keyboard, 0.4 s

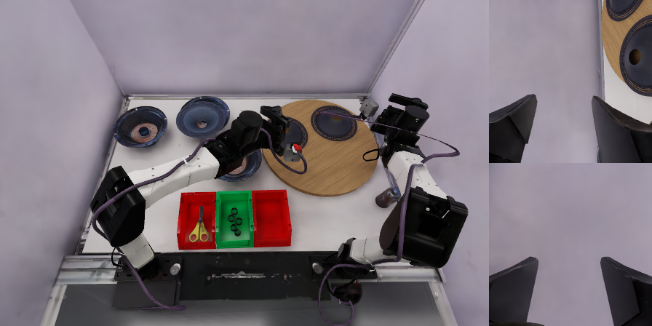R 520 584 541, 37 23 90, 12 -97 20, 70. L 101 572 492, 74 25 62, -5 95 -32, 60. Camera 856, 0 86 51, 100 0 0

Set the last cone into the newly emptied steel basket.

L> a41 f16 s5 e1 l1 x1
